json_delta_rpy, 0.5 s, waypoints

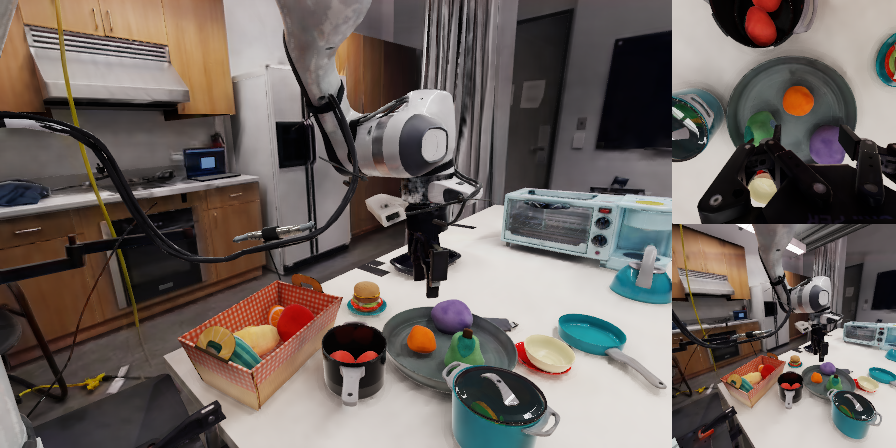R 609 31 146, 3 -1 -100, 55 84 1, 69. Camera 117 -318 433, 60 75 -26, 78 -63 -3

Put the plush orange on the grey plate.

{"arm": {"position": {"x": -11.0, "y": 1.3, "z": 40.1}, "rotation": {"roll": 0.6, "pitch": 1.8, "yaw": -0.2}}}
